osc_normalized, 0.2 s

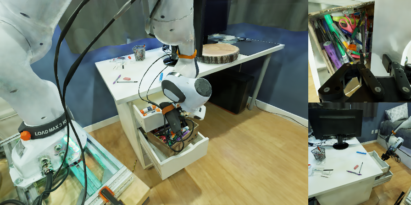R 462 -118 -113, 19 52 -83, 29 78 55, 44. Camera -33 -487 432, 58 59 -57, 66 -74 -9

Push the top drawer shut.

[0.061, 0.165, -0.009, 0.059, -0.022, 0.000, 0.00]
